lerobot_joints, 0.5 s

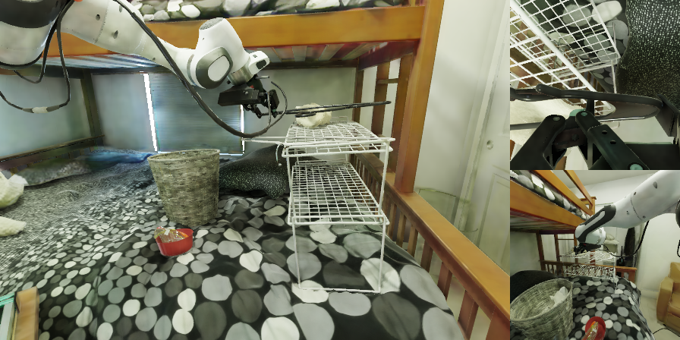R joints 47 35 -39 -83 32 153 -22, 826 241 409, 66 14 -74, -32 94 -10, 61. Camera 233 -487 499, 57 77 -30, 80 -60 -2
{"j1.pos": 47.0, "j2.pos": 35.3, "j3.pos": -38.5, "j4.pos": -82.7, "j5.pos": 31.5, "j6.pos": 153.1, "j7.pos": -21.6, "grip.pos": 69}

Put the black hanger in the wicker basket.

{"j1.pos": 52.0, "j2.pos": 30.0, "j3.pos": -42.4, "j4.pos": -87.2, "j5.pos": 27.6, "j6.pos": 150.1, "j7.pos": -17.9, "grip.pos": 24}
